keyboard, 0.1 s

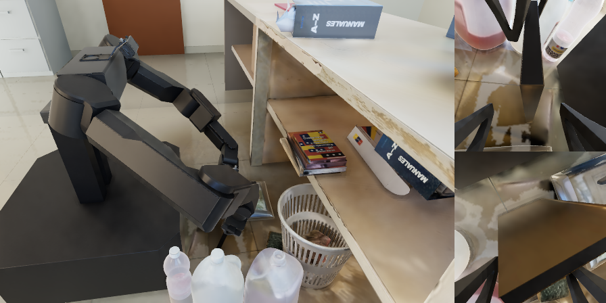R 12 769 680, -30 91 30, 33 -20 92, 74. L -11 784 809, -10 52 -85, -94 -32 -9, 76. Camera 573, 0 56 83, 100 0 0

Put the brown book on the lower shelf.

R> x1 L> a1 f1 s2 x1
